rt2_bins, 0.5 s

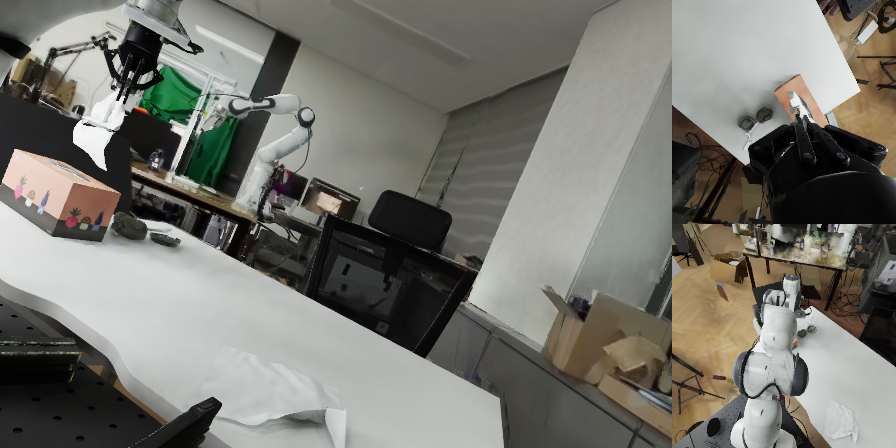R 477 443 324, 1 -2 -100, -84 55 -2, 9. Camera -145 -465 281, 90 43 -3, 41 -82 39

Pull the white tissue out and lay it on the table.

0 161 27 119 109 94 76 254
